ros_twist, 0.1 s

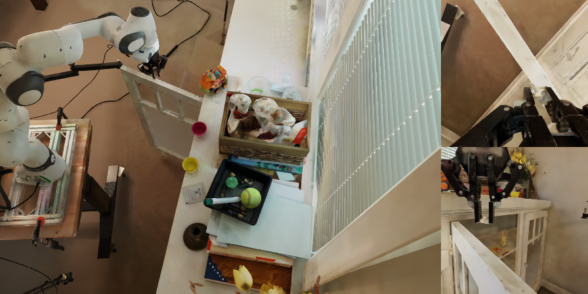R 514 338 -43, -1 -3 -100, 89 45 -2, 20. Camera 759 -647 1150, 2 45 -89, 100 -4 1

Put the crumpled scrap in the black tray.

twist: {linear: {x: 0.075, y: -0.185, z: 0.145}, angular: {x: -0.09, y: -0.12, z: 0.50}}
gripper: {position: 0.000}
